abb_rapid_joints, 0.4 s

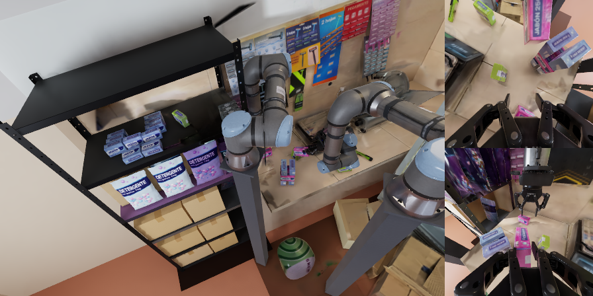R joints -50 -190 -83 46 119 -24, 484 99 271, 15 75 -64, 97 -23 -5, 37. L joints -76 -175 -87 -17 81 124, 558 270 210, -12 -19 -98, -94 33 5, 63. Camera -548 -9 1428, 56 41 -72, 42 -89 -19
T_ROB_R: MoveAbsJ [-49.9,-190.2,-83.0,45.8,118.6,-23.9], vmax, fine, tool0;
T_ROB_R: g_MoveTo 37.3;
T_ROB_L: MoveAbsJ [-75.5,-175.4,-87.0,-17.2,81.4,123.8], vmax, fine, tool0;
T_ROB_L: g_MoveTo 63.3;

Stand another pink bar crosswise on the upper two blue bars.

T_ROB_R: MoveAbsJ [-51.4,-206.8,-51.4,43.6,151.0,-31.4], vmax, fine, tool0;
T_ROB_R: g_MoveTo 0.0;
T_ROB_L: MoveAbsJ [-81.7,-187.2,-69.4,-18.1,106.3,75.0], vmax, fine, tool0;
